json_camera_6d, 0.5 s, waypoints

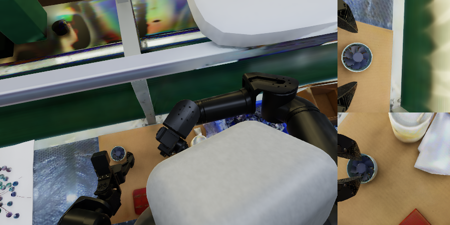R -2 157 803, -4 30 95, -57 78 -26, 32. L -225 182 785, -16 -34 93, 97 -23 8, 92. Camera 843, 0 -32 -95
{"right": {"position": [-0.002, 0.157, 0.803], "rotation": [0.820, 0.555, -0.139, -0.571, 0.778, -0.263], "gripper": 0.032}, "left": {"position": [-0.225, 0.182, 0.785], "rotation": [-0.189, -0.909, -0.371, 0.969, -0.234, 0.080], "gripper": 0.092}}

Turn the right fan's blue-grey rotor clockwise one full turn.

{"right": {"position": [-0.001, 0.160, 0.809], "rotation": [0.760, 0.624, -0.184, -0.650, 0.719, -0.247], "gripper": 0.020}, "left": {"position": [-0.225, 0.182, 0.785], "rotation": [-0.188, -0.910, -0.371, 0.969, -0.233, 0.080], "gripper": 0.092}}
